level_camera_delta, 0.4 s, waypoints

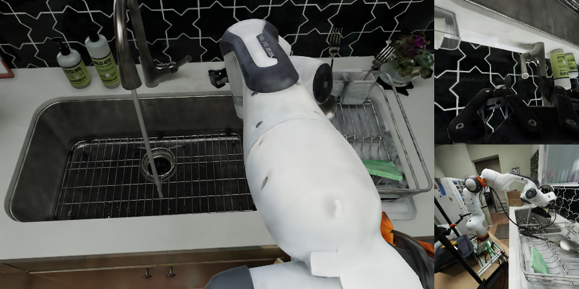R 11 583 593, -51 56 65, -81 -8 -58, 50. Camera 1009, 0 85 53, 100 0 0

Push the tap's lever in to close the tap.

R452515539505509510499
